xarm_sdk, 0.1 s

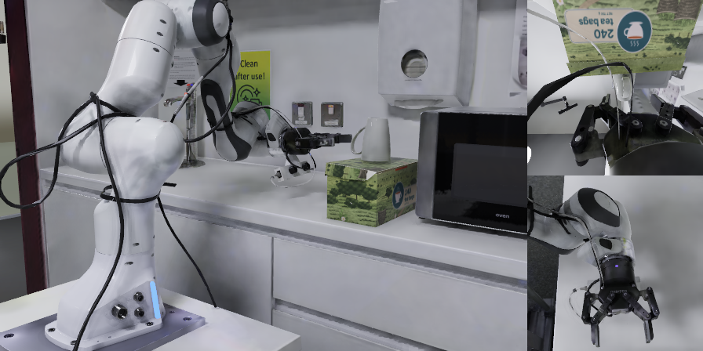R 584 -129 174, 3 -100 9, 100 3 2, 88. Camera -584 -825 321, 76 63 -18, 64 -77 0
arm.set_servo_cartesian([583.9, -129.5, 173.9, 10.8, 84.5, -77.6])
arm.set_gripper_position(850)

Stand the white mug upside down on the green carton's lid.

arm.set_servo_cartesian([577.6, -116.7, 189.5, -2.0, 83.6, -91.1])
arm.set_gripper_position(846)
